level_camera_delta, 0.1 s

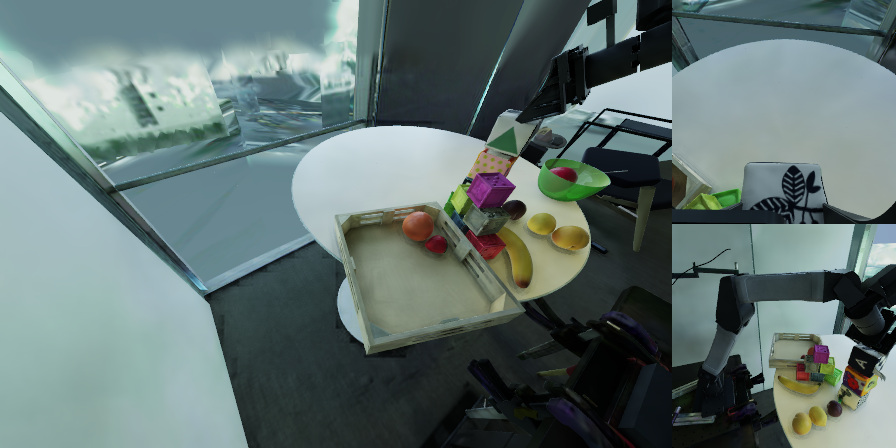R 431 175 506, -57 58 58, 72 0 70, 65. Camera 423, 0 72 69, 100 0 0

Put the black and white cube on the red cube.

R499498499501500500490
